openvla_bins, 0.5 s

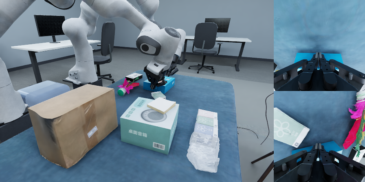R 91 -27 880, -16 65 74, -79 -54 30, 1. L 194 -87 1036, -31 95 -7, 85 25 -47, 1. Camera 373, 1 -91 -41

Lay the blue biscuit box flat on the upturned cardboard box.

125 67 95 130 128 127 0 117 68 85 124 128 130 0
